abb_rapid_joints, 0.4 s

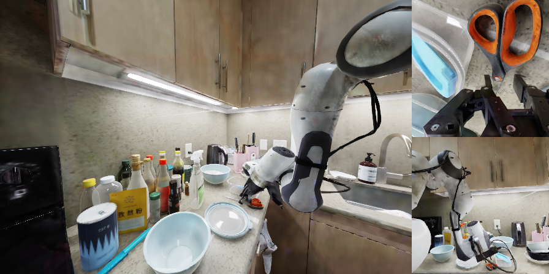R joints 26 31 -28 -137 -33 204 -1, 602 51 24, 56 4 -83, -57 75 -34, 36. Camera 176 480 391, 89 -46 -7, -46 -89 0
MoveAbsJ [26.0,30.8,-27.9,-137.1,-32.7,203.7,-0.9], vmax, fine, tool0;
g_MoveTo 36.0;

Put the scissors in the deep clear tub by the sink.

MoveAbsJ [25.6,31.5,-27.5,-136.7,-32.2,204.5,-1.0], vmax, fine, tool0;
g_MoveTo 35.9;
